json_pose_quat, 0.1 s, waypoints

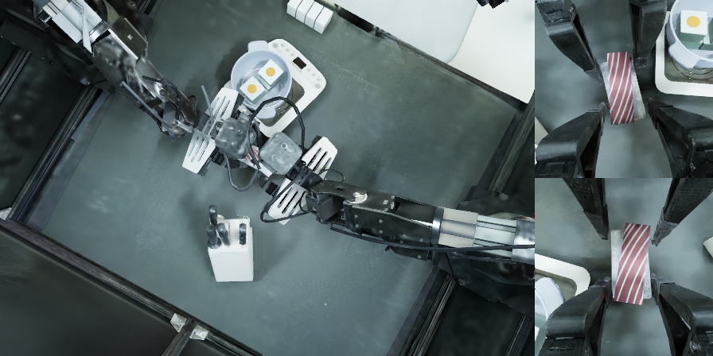R 76 -57 101, -4 65 -76, 100 2 -3, 36. L 76 -7 120, -11 -67 -73, -99 15 1, 37. Camera 152 27 778, -8 -4 -100, -47 88 0
{"right": {"position": [0.076, -0.057, 0.101], "rotation": [0.258, -0.660, -0.667, -0.231], "gripper": 0.036}, "left": {"position": [0.076, -0.007, 0.120], "rotation": [0.278, 0.608, -0.705, 0.235], "gripper": 0.037}}

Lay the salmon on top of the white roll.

{"right": {"position": [0.076, -0.058, 0.101], "rotation": [0.255, -0.658, -0.669, -0.231], "gripper": 0.000}, "left": {"position": [0.080, -0.014, 0.116], "rotation": [0.280, 0.614, -0.698, 0.239], "gripper": 0.038}}
